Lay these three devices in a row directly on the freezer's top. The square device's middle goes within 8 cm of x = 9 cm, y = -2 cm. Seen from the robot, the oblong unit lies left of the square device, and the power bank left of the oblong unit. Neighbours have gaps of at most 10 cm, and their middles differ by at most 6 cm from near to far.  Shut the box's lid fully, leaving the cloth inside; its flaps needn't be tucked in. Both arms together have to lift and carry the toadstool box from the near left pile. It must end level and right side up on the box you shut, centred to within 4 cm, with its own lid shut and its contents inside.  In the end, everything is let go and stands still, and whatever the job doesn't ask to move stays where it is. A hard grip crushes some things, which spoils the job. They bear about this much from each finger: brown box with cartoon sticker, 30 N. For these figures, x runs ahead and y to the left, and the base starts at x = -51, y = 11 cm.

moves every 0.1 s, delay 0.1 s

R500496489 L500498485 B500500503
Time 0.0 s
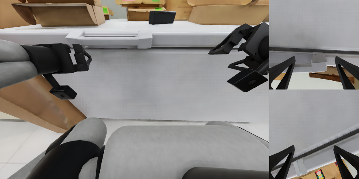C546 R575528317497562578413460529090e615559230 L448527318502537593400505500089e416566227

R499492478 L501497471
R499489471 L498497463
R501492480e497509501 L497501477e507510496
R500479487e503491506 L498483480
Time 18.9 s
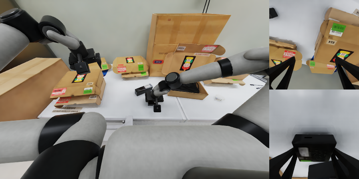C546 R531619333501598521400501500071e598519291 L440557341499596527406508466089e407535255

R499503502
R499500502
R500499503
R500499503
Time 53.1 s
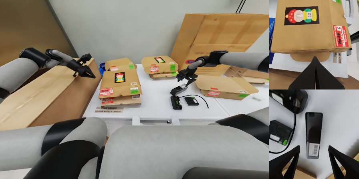C546 R593600363496600496450501586065e613526280 L435575351563577508510501401000e407543256

R502508500
R503508500
R504509500e497494503
R504509499e497493503
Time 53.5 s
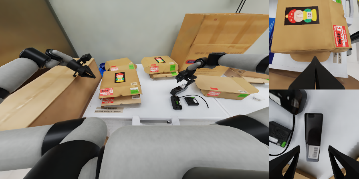C546 R593603363496600496450501587065e613526280 L435575351563577508510501401000e407543256

R503507499500501499500
R500504501
R500505501
R501506501
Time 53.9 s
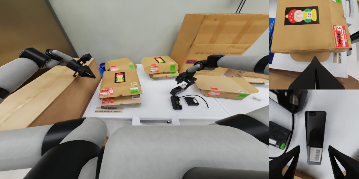C546 R594606362496600496451501587065e612526281 L435575351563577508510501401000e407543256

R502508500501501499500
R501508500
R501507501e496494505
R501508500e495493506
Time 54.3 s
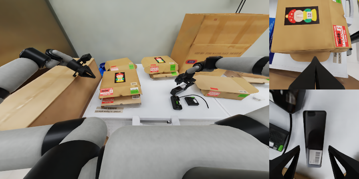C546 R594609363496600497452501588065e612526282 L435575351563577508510501401000e407543256

R501508499
R499505501
R499506500
R499508499
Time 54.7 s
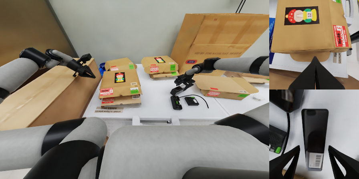C546 R594612363497600497452501588065e611525283 L435575351563577508510501401000e407543256

R500508500e495496506
R500507500e494495507
R501507499
R499504502
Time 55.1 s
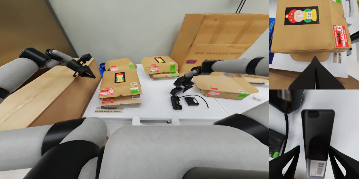C546 R595616362497600497452502588065e610525285 L435575351563577508510501401000e407543256

R499506501
R499504500
R499502499
hold
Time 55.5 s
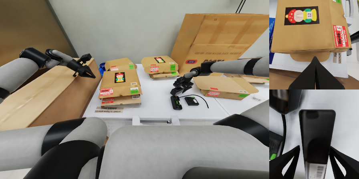C546 R594617362497600497452502588065e610525286 L435575351563577508510501401000e407543256

Re497496503
Re497496503
hold
hold
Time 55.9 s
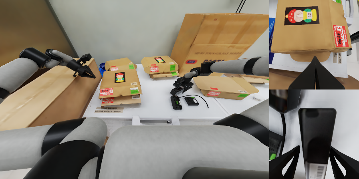C546 R595617362497600497452501588065e609525286 L435575351563577508510501401000e407543256

hold
hold
hold
hold
hold
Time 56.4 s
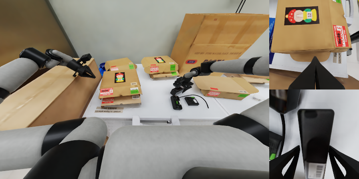C546 R594617362497600497452501588065e609524286 L435575351563577508510501401000e407543256

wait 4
R501500500500500500494
R500499500500500500494
R500499500500501500488
R501499501500501500488
R501500500499500500488
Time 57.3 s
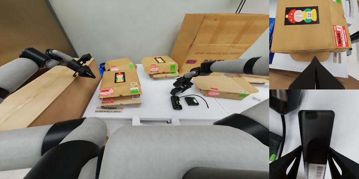C546 R594617362497600497452501588052e609524286 L435575351563577508510501401000e407543256

R501500500499500500488
R501499500500500500488
R500500500500500500488
R501499500500500500494
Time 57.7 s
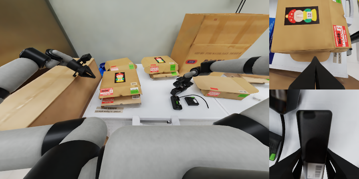C546 R594617363497600497452501588042e609524286 L435575351563577508510501401000e407543256

R501499500500500500494
R500493500500500500494
R500486500500500500504
R499470500500499500500
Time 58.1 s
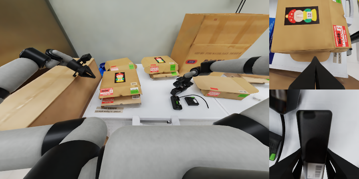C546 R594617362497600497452501588042e609523286 L435575351563577508510501401000e407543256

R497455502
R487457497502491500500
R478465490502484500500
R468483478501476500500
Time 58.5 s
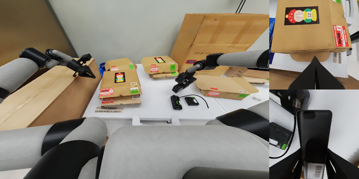C546 R591604360497600496446502584042e610518282 L435575351563577508510501401000e407543256

R464491474501472500500
R460494473501470500500
R457492475502469501500
R457491476503468501500e501500497
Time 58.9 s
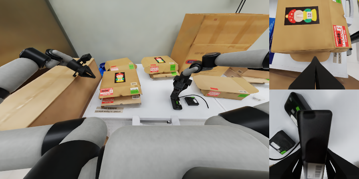C546 R577603348499600492418503557042e611516279 L435575351563577508510501401000e407543256

R458493474502469500500e500501500
R462499475501472500500
R467504477501475500500
R475512483501481500500
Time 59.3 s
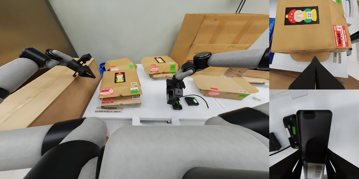C546 R561602337500600494402501520042e611517280 L435575351563577508510501401000e407543256

R480518488501485500500
R489525493500492500500
R496527498500497500500
R499520501
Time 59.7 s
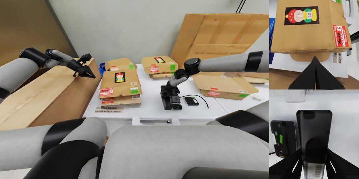C546 R555611332501600493400501503042e609519283 L435575351563577508510501401000e407543256

R498512503
R498505505
R498504505
R498501504
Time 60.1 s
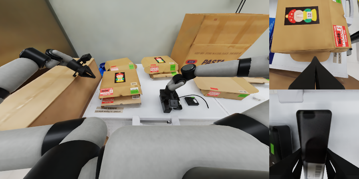C546 R555617331501600493400502503042e608522285 L435575351563577508510501401000e407543256

R499499504
R499499503
R499499503
R499499503
R499499502
R499499502
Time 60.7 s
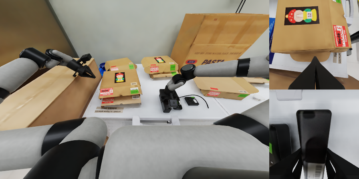C546 R555617332501600494400501503042e608523286 L435575351563577508510501401000e407543256

R500498502
R500499501
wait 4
R500499500500500500540
R500499500500500500540
R500499499500500500537
